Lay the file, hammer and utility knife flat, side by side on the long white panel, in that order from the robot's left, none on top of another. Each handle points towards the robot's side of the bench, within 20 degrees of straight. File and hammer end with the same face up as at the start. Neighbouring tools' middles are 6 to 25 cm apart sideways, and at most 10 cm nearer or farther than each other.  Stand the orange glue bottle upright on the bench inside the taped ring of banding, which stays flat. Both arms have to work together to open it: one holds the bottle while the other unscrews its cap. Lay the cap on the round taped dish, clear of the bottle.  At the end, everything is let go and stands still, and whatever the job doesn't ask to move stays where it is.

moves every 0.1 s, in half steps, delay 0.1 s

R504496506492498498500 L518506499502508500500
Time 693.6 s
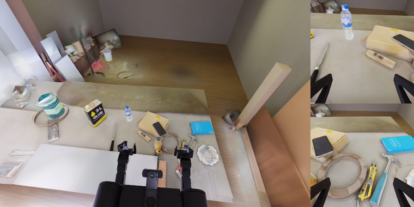C546 R562775395505536593600501494099e566786279 L450773400508534594600497493099e431786284

R503494512484494501500 L532514496504514500500
R514470529474486496500 L572536492506530498500
R520460539462482494500 L597554486508542498500
R529446550459480492500 L613574479506548500500
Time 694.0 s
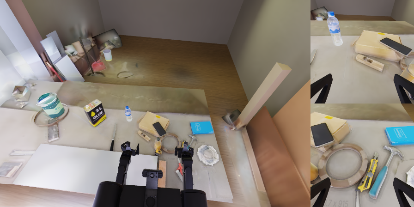C546 R564772398498561579600498505099e575782293 L467775399532523592595497468099e429785285

R527452552455478493500 L617576481506550500500
R531464552451480493500 L619574483506550500500
R527470550447480493500 L618572489508550500500
R523474547454482495500e707296606 L599560514508536500500
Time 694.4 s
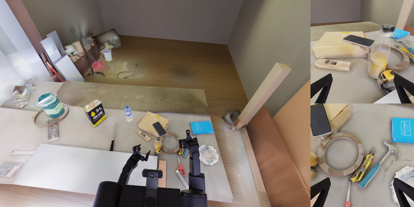C546 R565763407485583553598503522099e596762316 L493786396563514576577499436099e427785291

R558486531452482473500e672280588 L578562533502522502500
R542494526467490484500 L552548533498510502500
R507500520480492493500 L540532526
R490520503486496501500e505470518 L525514509
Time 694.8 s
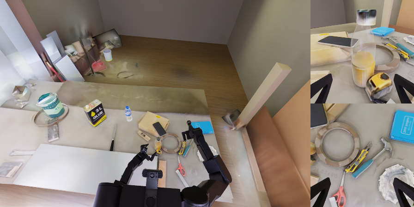C546 R572759411490593537596499528099e616738327 L501794401568515572572501431099e428784300

R500516502494500498500 L514506503
R506500502 L506502502
R504498502 L508500502
L506500502
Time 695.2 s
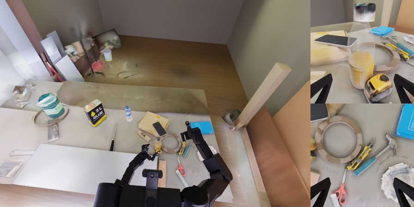C546 R572762411492594534596498529099e616736329 L502794401568515572572500431099e429784301

L508500502
L506500500
L506498500
hold
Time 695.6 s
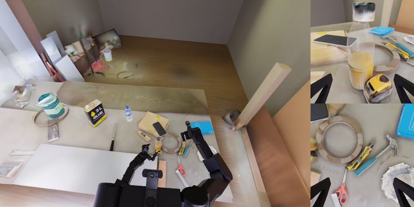C546 R572762411491594533596499529099e616735329 L502794401568515572572500431099e430784302

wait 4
L513498513
L524498529
L543498547
L552500559
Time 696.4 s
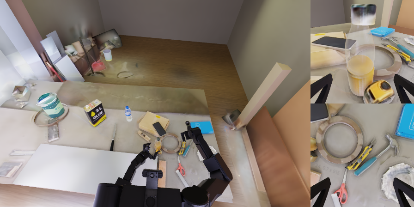C546 R572762411491594533596499529099e616735329 L507793407568514572573501431099e434784306

L545506547
L530508532
L507514510496500500460
L496514500498500500460
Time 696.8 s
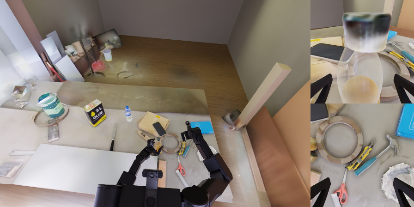C546 R572762411491594533596499529099e616735329 L514793414568514572572500431085e439783314

L494508498498500500462
L494508498498500502483
L494508498498500500491
L494508498498500500492
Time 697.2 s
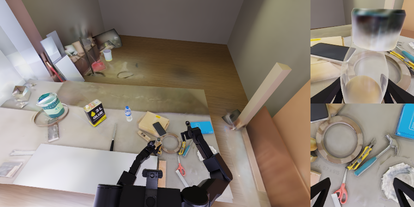C546 R572762411491594533596499529099e616735329 L514793414568513572572500431056e439783315

L494508498498500502492
L494496498
L494482498
L496452498
L496428500
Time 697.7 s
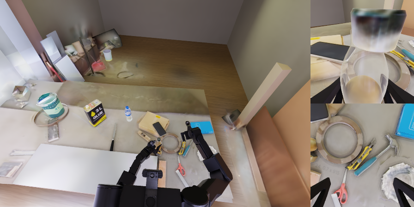C546 R572762411491594533596499529099e616735329 L514791413568519570572500430055e439783315

L496422502508498494490e488498505
L492436504508498494490e488496505
L496466498506502500490
L492474502506500500490
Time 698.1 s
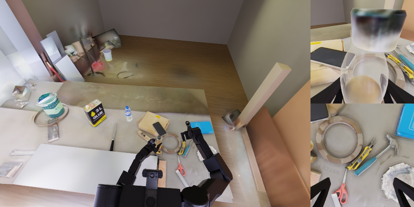C546 R572762411491594533596499529099e616735329 L514785413568517571572499431055e439783315

L492476504506500500490
L492478502506500500490
L492480504506500498490
L492478504506500498490
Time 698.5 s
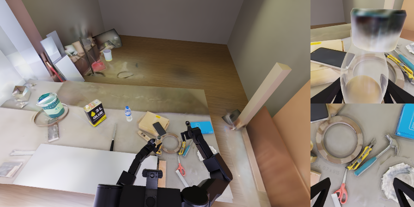C546 R572762411491594533596499529099e616735329 L514784413568516571572499431055e439783315

L494484504
L496486502
L498492502
hold
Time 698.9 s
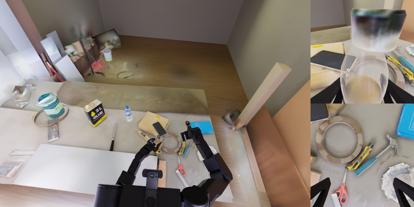C546 R572762411491594533596499529099e616735329 L514782414569515571572500431055e438783315

hold
hold
R500500500500500500470 L514500505500502500490
R500500500500500500470 L529500510500506500490
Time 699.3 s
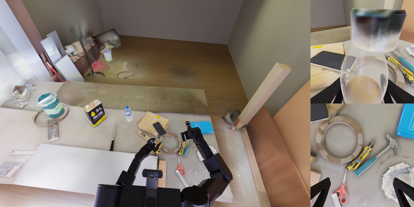C546 R572762411491594533596499529086e616734329 L514782414569515571572500431055e439782318

R500500500500500500483e514470505 L570502524500514500490
Re516460505 L602508532498520500490
R500500500496504494500 L626508534496522500490
R476504503494512500500 L630510530494524500490
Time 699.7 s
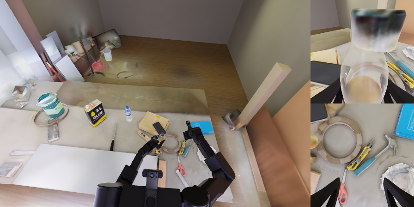C546 R574761411493595532597499524068e616730332 L531779421578513561562501421055e444776331

R447502515490524505500 L604528522494520500490e549454577
R425502521484534505500e459446581 L575546517494512502490e536458562
R415502523480540503500e450414599 L542578501492508506490
R423500523478542497500 L528590492492504504490
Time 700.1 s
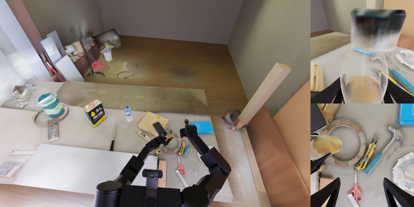C546 R562761414497598522600505494068e608723344 L541786426582512556556502417055e450770341

R425506523478546497500 L519572489494502502490
R421512521476546499500 L519550489494502502490
R435514520478542497500 L521520491
R447516521480542497500 L523508491
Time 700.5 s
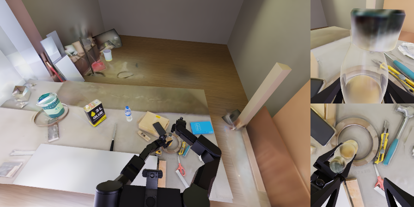C546 R547762418499600509594504466068e595713358 L541793426582514555556501417055e451768343

R467540514484534497500 L521508489e504494508
R479556511490524497500 L521508489e505492510
R496554504494514496500 L515510489
R506554494494506496500e488504505 L504510496
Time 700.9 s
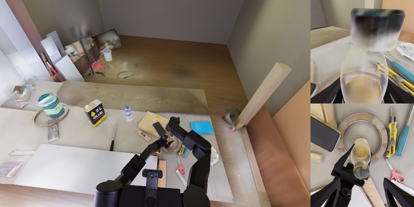C546 R541769421500600502587501451068e583712364 L544793425583514554555501416055e452767344

R508528496498504498485e498488502 L502508496
R516506501502504492485 L502508498
R512494505502504494492 L502508498
R510496503 L502508498
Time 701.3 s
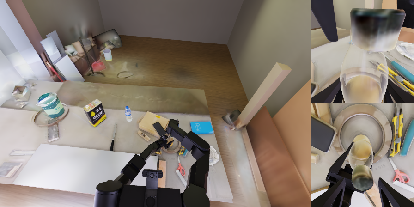C546 R540773420498600500587502450052e582713364 L544793425583514554555501416055e452767344

R512500503 L502506498
R512502499 L502506498
R508500500 L502506496
L502506496
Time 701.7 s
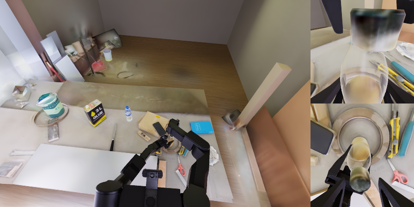C546 R541773420500600500586500449052e582713365 L543793425583514554555501416055e452767344

L502506496
L502506498
L502506498
L502504496
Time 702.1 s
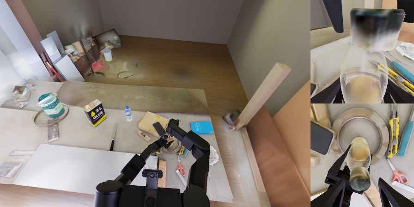C546 R541773420500600500586500449052e582712365 L544793425583514555555501416055e452767345

L500502498
hold
R498500502500500500460
R496500502500498500460
